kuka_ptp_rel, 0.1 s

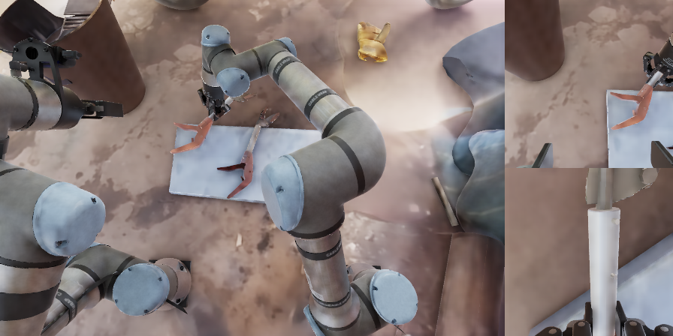R joints 116 -47 67 -103 -77 65, 568 188 79, -20 15 -97, -64 -77 1, 22. L joints 73 -127 112 -102 -81 -17, 371 373 419, 48 2 -88, 2 -100 -1, 88. Camera 67 27 920, 34 2 -94, 2 -100 -1

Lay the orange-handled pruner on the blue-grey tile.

R: PTP_REL {A1 1.60, A2 -1.00, A3 1.74, A4 -0.34, A5 -0.15, A6 -1.67}
R: GRIP(0.0)
L: GRIP(87.6)
